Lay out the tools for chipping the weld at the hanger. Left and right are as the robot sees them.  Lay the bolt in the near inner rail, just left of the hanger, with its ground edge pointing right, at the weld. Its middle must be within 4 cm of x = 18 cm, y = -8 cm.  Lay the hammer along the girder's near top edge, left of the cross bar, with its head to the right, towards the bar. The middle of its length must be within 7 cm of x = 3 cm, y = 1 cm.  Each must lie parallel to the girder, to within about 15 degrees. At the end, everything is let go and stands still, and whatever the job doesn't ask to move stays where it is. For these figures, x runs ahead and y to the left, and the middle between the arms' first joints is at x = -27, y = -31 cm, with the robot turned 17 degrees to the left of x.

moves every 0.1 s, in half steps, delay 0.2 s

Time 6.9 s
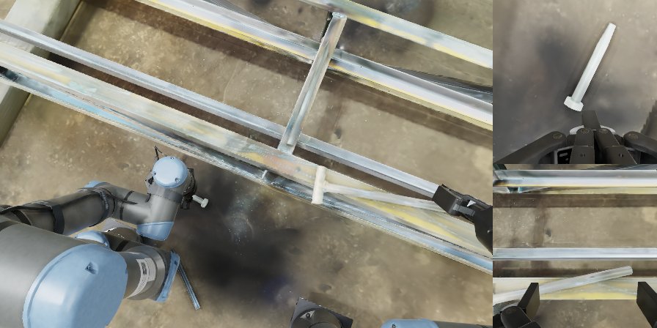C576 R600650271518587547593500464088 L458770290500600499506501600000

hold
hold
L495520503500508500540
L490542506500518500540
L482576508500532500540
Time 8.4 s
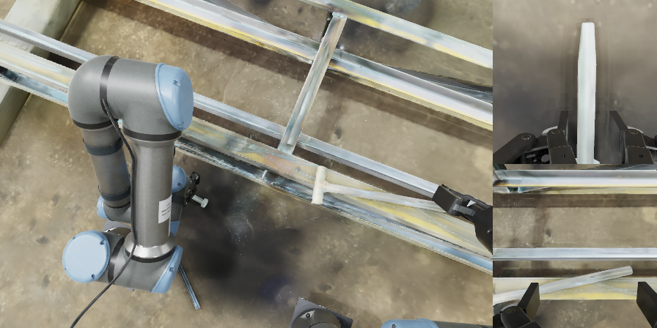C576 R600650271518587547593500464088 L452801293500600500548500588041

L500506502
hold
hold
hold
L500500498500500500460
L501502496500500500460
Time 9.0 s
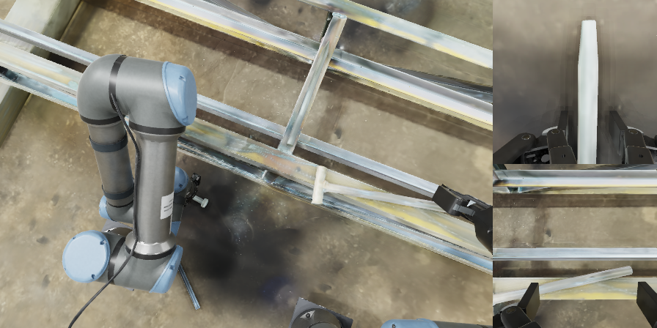C576 R600650271518587547593500464088 L452803293500600500548500588041

L501502496500500500460
L501500496500500500475
L500500498498500500482
L500500498498500500482
L500500498500500500482
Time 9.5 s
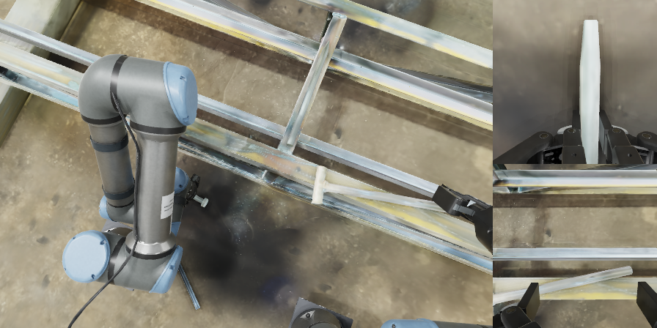C576 R600650271518587547593500464088 L452803293500600500548500588018

hold
hold
hold
hold
hold
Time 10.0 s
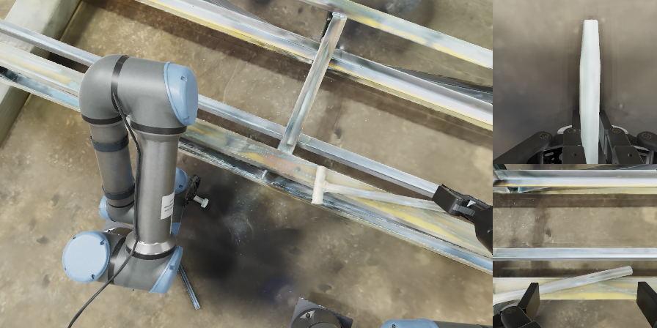C576 R600650271518587547593500464088 L452803293500600500548500588018

L500480500
L500462500
L504426501500490500490
L506406500502482499490
L513380499504460499490
L517374496507444498490
L524358496509422498490
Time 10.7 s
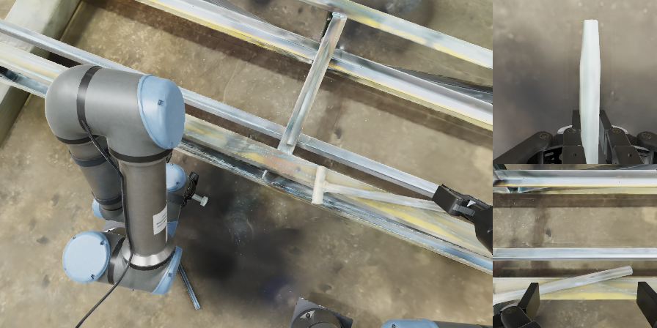C576 R600650271518587547593500464088 L453790292500600500541500591018

L527352492511412499490
L533344494510406500490
L535346492510406500490
L535346490510406502490
L536348488510406502490
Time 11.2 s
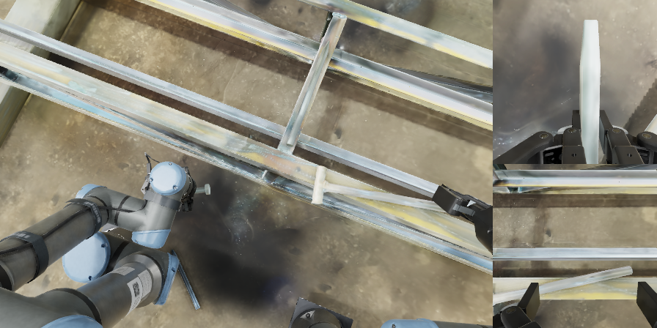C576 R600650271518587547593500464088 L458759290499600505480494598018

L538348489509406504490
L538348487509408504490
L539348491507408506490
L540348496506408508490
L551356519504406507490
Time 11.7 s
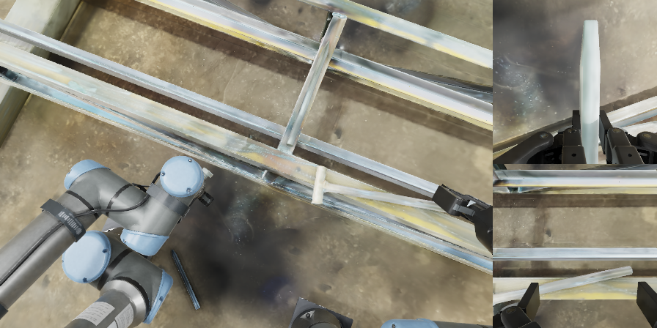C576 R600650271518587547593500464088 L466725287490599508420487559018

L559364537504406509490
L570392575502406509490
L575414595500406508490
L577452620498406508490
L575472630498406508490
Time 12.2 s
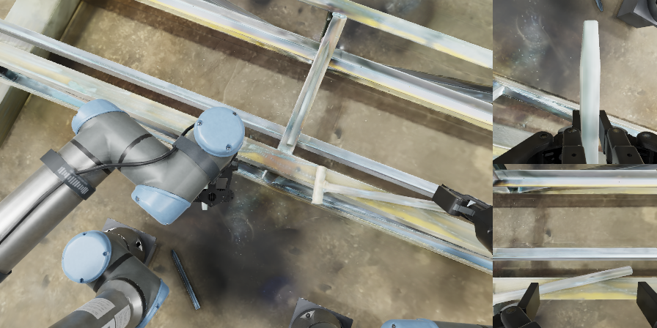C576 R600650271518587547593500464088 L479695295480598499403480490018

L573502638496406507490
L573516638496406507490
L564546621495414505490
L557564609495420505490
L540586580497442503490
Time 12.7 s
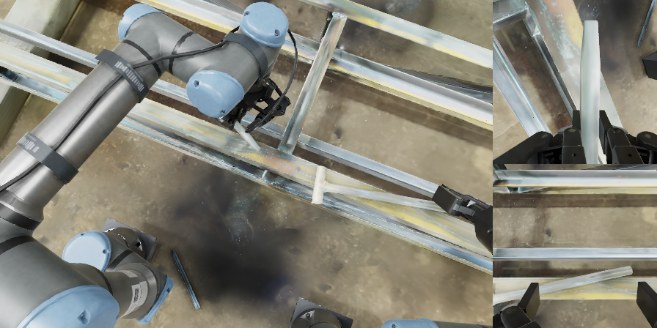C576 R600650271518587547593500464088 L495692324481597481436474428018

L531592564497458503490
L516592535500480502490
L511584523500490500490
L503566511
L502556507
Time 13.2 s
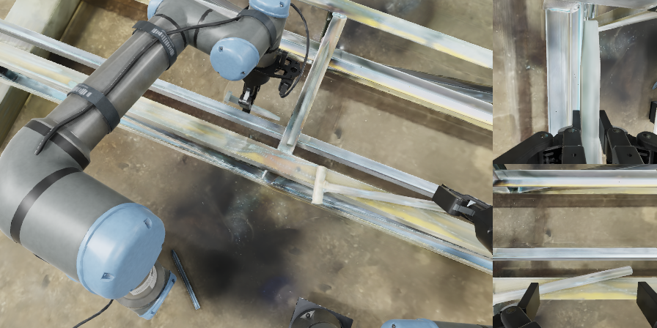C576 R600650271518587547593500464088 L503710339488596473467471410018

L501532502
L501516502
L501500502
hold
hold
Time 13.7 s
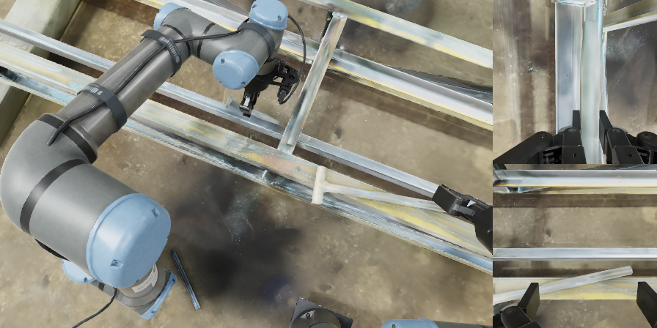C576 R600650271518587547593500464088 L503719340488596474467471410018

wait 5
L499518504
L500536508
L500548508
L499546506
L498540501
L498536500
L499528498
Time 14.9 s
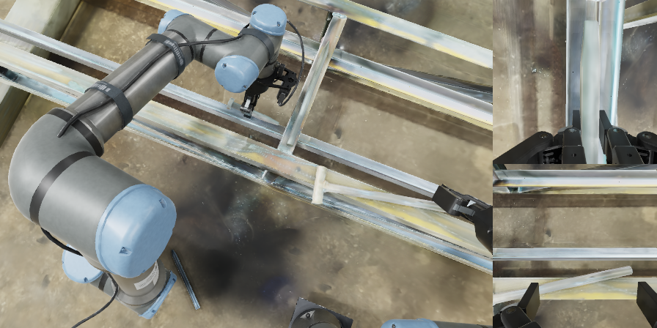C576 R600650271518587547593500464088 L504726342488596474467471410018

L499522498
L499512498
L500506500
hold
hold
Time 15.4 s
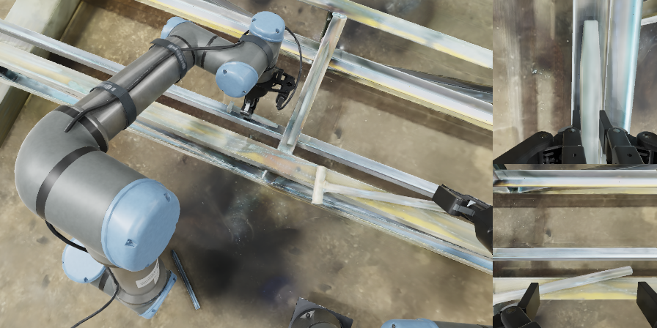C576 R600650271518587547593500464088 L503731342488596474467471410018

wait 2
L498500500500500500514
L498500500500500500507
L500500500500500500507
L500498500
L501484502
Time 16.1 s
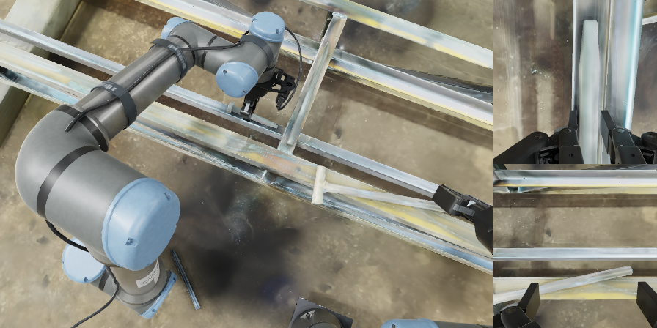C576 R600650271518587547593500464088 L503731342488596474467471410026

L504468509
L508440518
L509424523
L506400533
L503390538
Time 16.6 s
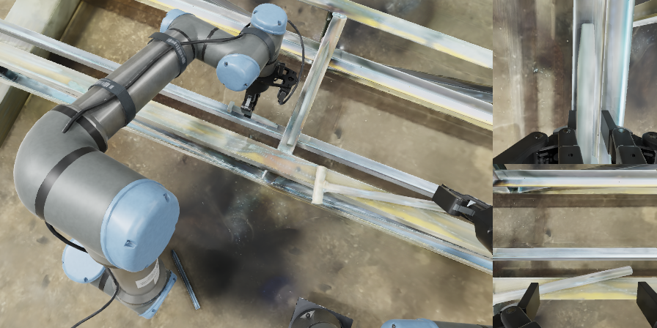C576 R600650271518587547593500464088 L504725343488596473467471410025

L494388542
L490396539
L487412534
L490420532
L491458518
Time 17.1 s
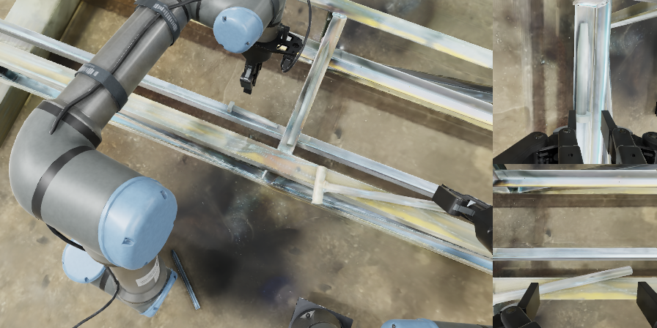C576 R600650271518587547593500464088 L504701351488596474467471410025

L496482509
hold
hold
hold
R491512504496486501460 L474490504
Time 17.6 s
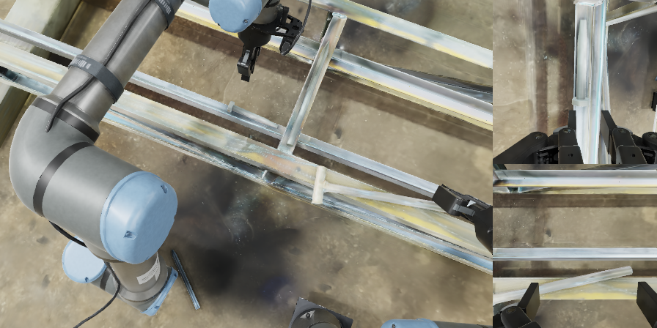C576 R600650271518587547593500464088 L502694354488596474467471410025

R480524507491472502460 L449478506
R468542513485448502460 L409462508
R461550515483436504476 L395454509
R455558515477422500492 L373446512
R452558517476418498500 L369444512
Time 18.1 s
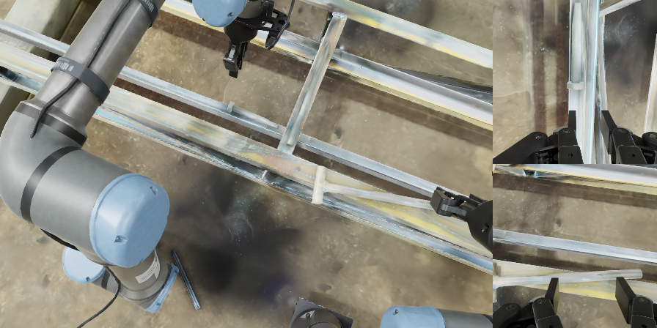C576 R596654272507589544599500484051 L492690356488596474467471410025

R450560518477414494500 L363442511
R452560519477416492500 L363442511
R452560517478416488500 L363442511
R452560517479414486500 L363442513
R454560517482414483500 L371444513
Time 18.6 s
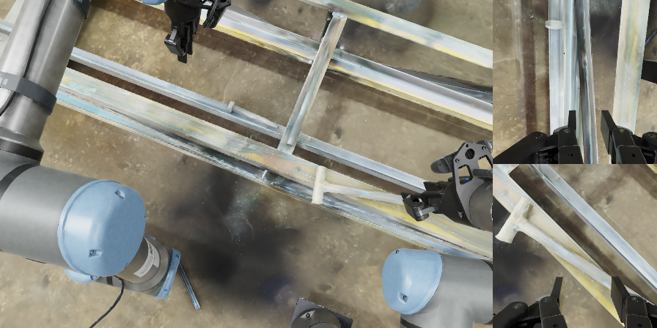C576 R586668276487596524588500547046 L462677359488596474467471410025

R454560519484414482500 L378446511
R456556518488420481500 L392452510
R459556516490424481500 L401456508
R468544513494442484500 L419464509
R474536512497456487500 L429468505
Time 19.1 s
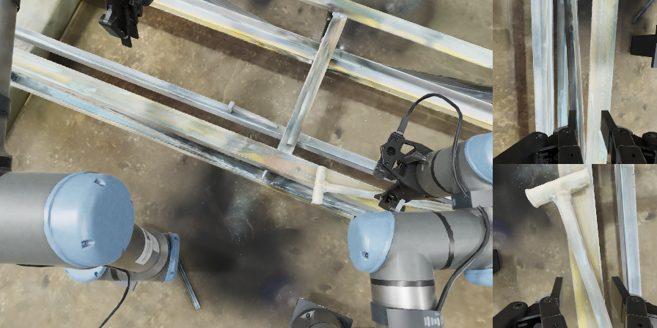C576 R575681280492600504541500591046 L435666361488596474467471410025

R486520505498478493500 L460480502
R493510502499490498500 L482490499
hold
hold
hold
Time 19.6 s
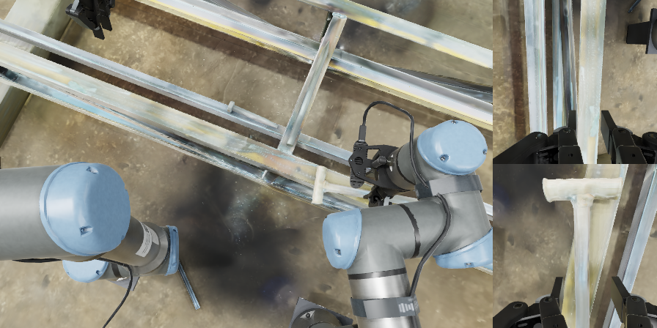C576 R571687282498600500517500599046 L424661362488596474467471410025

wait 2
R500518500
R500536498
R501558496
R501564496
R501564496
R501558496
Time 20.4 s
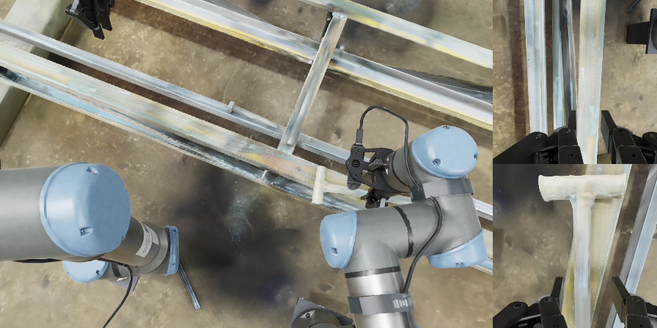C576 R571693282498600501517500599046 L424661362488596474467471410025

R501546496
R500540498
R500530498
R500526498
R500514498
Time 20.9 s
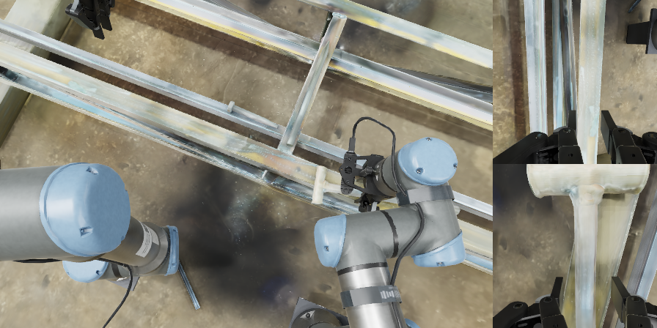C576 R571704281498600501517500599046 L424661362488596474467471410025

R500508498
hold
hold
R500502498500500500460
R500502498500500500460
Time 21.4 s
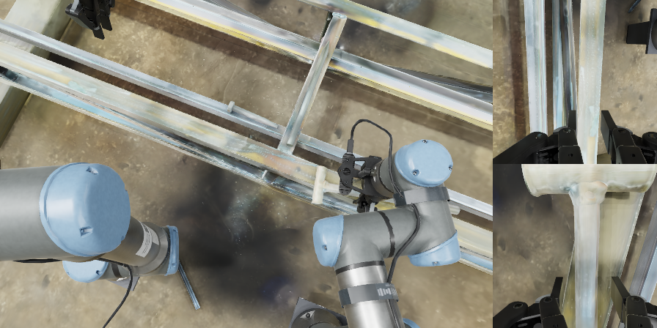C576 R571706281498600500517500599046 L424661362488596474467471410025

R498502500500500500460
R498500500500500500471
R498500500500500500479
R498500500500498500478
R498500500500498500478
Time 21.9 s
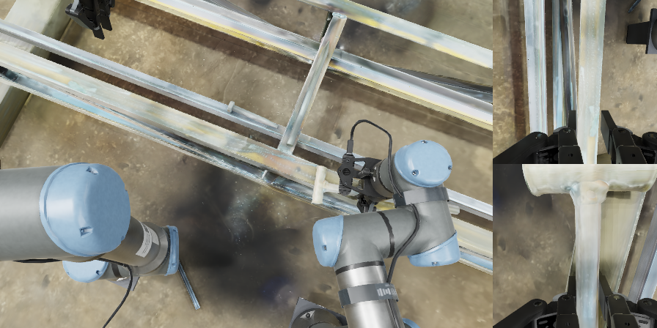C576 R571706281498600500517500599022 L424661362488596474467471410025

hold
hold
hold
R500482500
R498464501500496500490
R488438507500480500490
